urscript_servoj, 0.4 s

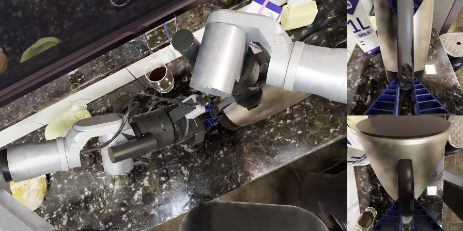R joints -109 -32 79 -83 -95 93 50, 384 -25 211, 10 -22 -97, -89 -45 1, 19. L joints 124 142 102 -127 28 13 51, 349 48 134, 38 -75 -54, -89 -45 0, 24. Camera 168 -10 984, 19 19 -96, 6 -98 -18
servoj([-1.8988, -0.5580, 1.3760, -1.4473, -1.6567, 1.6203, 0.8657]) # right
rq_move(208) # right
servoj([2.1627, 2.4856, 1.7742, -2.2207, 0.4808, 0.2212, 0.8846]) # left
rq_move(197) # left

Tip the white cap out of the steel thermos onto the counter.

servoj([-1.9100, -0.5498, 1.3713, -1.4464, -1.6593, 1.6242, 0.8748]) # right
rq_move(255) # right
servoj([2.1263, 2.4900, 1.7202, -2.2114, 0.3760, 0.2093, 0.7646]) # left
rq_move(255) # left
